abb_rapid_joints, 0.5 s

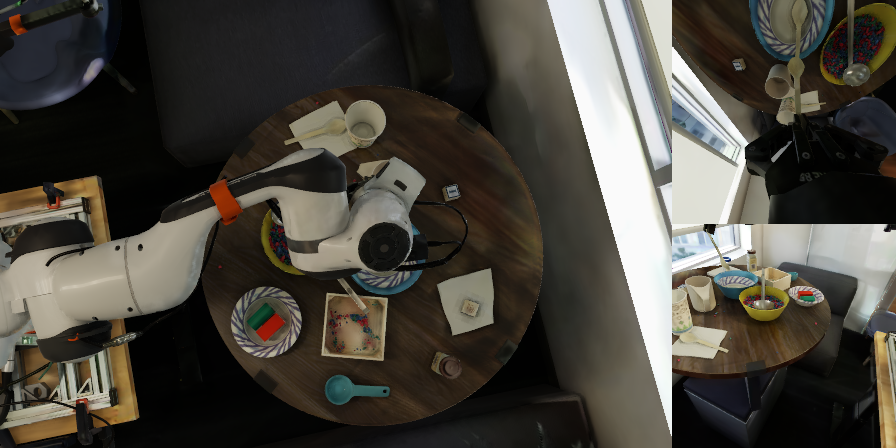R joints -10 35 12 -60 19 100 -90, 749 85 256, 9 44 -89, -100 7 -7, 9. Camera 644 -132 1347, 2 14 -99, 98 -19 0
MoveAbsJ [-9.6,34.6,12.3,-60.3,18.6,100.0,-89.8], vmax, fine, tool0;
g_MoveTo 8.8;

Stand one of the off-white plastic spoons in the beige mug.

MoveAbsJ [-11.2,39.1,15.4,-58.7,29.7,108.3,-82.0], vmax, fine, tool0;
g_MoveTo 0.4;
